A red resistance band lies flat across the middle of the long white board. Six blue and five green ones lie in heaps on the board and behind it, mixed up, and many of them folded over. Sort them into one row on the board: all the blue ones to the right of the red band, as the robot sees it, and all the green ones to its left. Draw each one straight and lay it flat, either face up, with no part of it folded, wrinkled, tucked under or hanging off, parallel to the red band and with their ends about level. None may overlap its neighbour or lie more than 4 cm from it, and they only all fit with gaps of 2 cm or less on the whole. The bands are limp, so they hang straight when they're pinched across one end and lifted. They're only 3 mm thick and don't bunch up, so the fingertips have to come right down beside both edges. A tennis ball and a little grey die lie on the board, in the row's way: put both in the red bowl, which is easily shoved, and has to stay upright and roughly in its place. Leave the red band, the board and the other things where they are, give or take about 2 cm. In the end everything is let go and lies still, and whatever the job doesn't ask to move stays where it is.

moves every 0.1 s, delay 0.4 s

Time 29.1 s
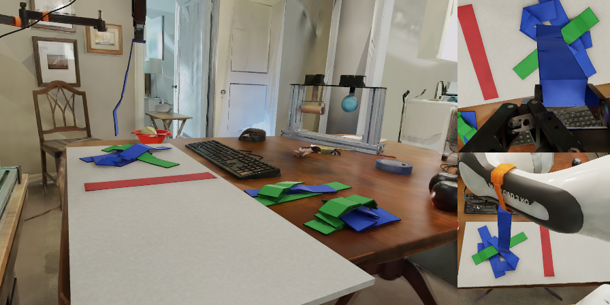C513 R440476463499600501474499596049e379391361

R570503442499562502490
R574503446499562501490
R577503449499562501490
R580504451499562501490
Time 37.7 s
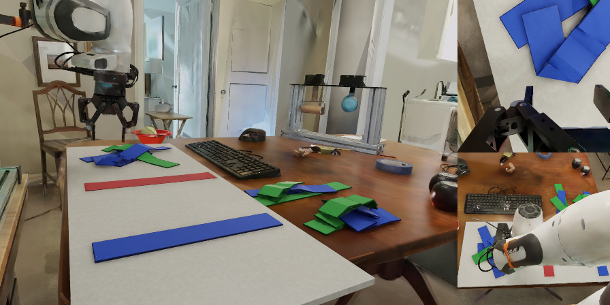C513 R422541447493600504594505535067e387390379

R498539514496498499500
R500534509
R502523507
R504515507
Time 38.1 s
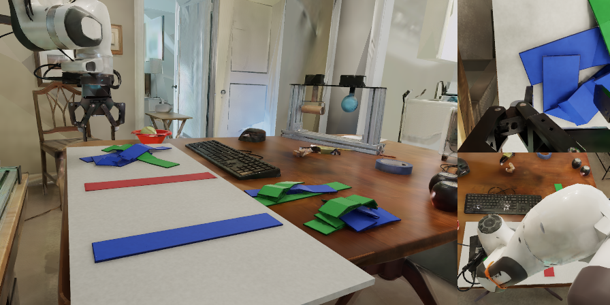C513 R413546458503600497586499551067e388392389

R504508506
R503504506
R502503505
R502503505
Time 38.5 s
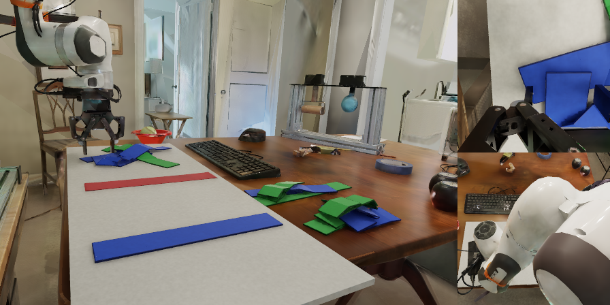C513 R412555459503600494585501553067e393395400

R502503504
R501503503
R501503502
R501502501
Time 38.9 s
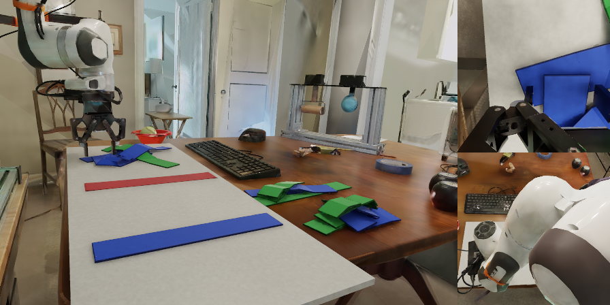C513 R412555460503600494585501553067e394396401

hold
hold
hold
hold
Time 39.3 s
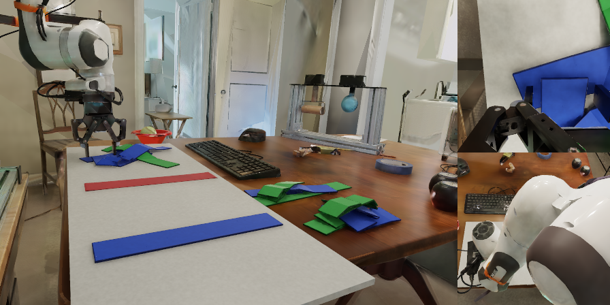C513 R412556461503600494585500552067e395397402

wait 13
R499501501
R498503503
R498503503
R498503503
R498503503500501500469
R498503503500501500469
